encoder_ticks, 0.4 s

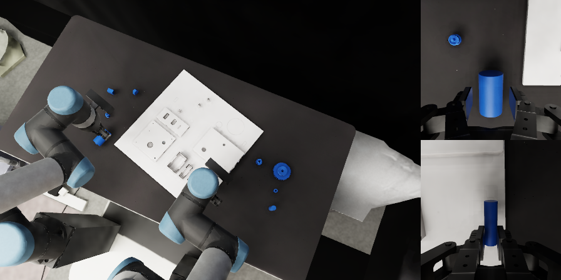R joints -191 -94 143 -139 -90 8, 346 -181 54, 0 0 -100, -33 -95 0, 13. L joints -202 -89 135 -136 -90 -5, 400 231 67, -1 0 -100, -29 -96 0, 41. Camera 269 -231 1130, 22 9 -97, 39 -92 0
-127,983,3678,462,1026,2137,13,-252,1041,3587,500,1022,1987,41

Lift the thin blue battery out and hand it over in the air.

-128,975,3676,474,1026,2136,0,-253,1037,3583,506,1023,1988,41
